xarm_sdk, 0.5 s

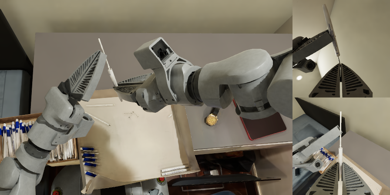R 610 -30 322, 36 48 -80, 66 -73 -14, 8. L 656 16 395, 62 -61 49, 78 45 -43, 2. Camera 372 27 881, 34 -19 -92, -14 -98 15
right.set_servo_cartesian([609.7, -29.5, 321.9, -170.2, -35.5, 36.4])
right.set_gripper_position(58)
left.set_servo_cartesian([656.2, 15.8, 394.8, -41.4, 49.1, -93.6])
left.set_gripper_position(12)

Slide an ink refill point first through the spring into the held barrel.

right.set_servo_cartesian([609.8, -29.6, 321.9, -170.2, -35.5, 36.4])
right.set_gripper_position(34)
left.set_servo_cartesian([642.9, 8.6, 370.2, -41.9, 49.1, -94.1])
left.set_gripper_position(0)
